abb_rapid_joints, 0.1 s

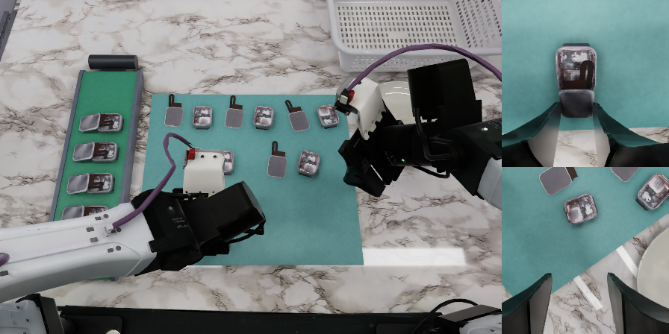R joints 15 77 51 -33 -24 -34, 277 -170 110, 34 53 -78, 83 -55 -1, 59. L joints -62 88 47 -33 -24 -60, 174 75 35, 48 -2 -88, 1 -100 3, 34. Camera 7 3 704, 40 0 -92, 2 -100 1
T_ROB_R: MoveAbsJ [15.5,76.7,51.1,-32.9,-24.3,-33.6], vmax, fine, tool0;
T_ROB_R: g_MoveTo 58.6;
T_ROB_L: MoveAbsJ [-62.3,88.2,47.0,-33.1,-24.3,-59.6], vmax, fine, tool0;
T_ROB_L: g_MoveTo 34.2;

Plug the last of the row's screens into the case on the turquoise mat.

T_ROB_R: g_MoveTo 59.9;
T_ROB_L: MoveAbsJ [-62.5,90.0,47.5,-33.3,-24.6,-59.7], vmax, fine, tool0;
T_ROB_L: g_MoveTo 55.3;
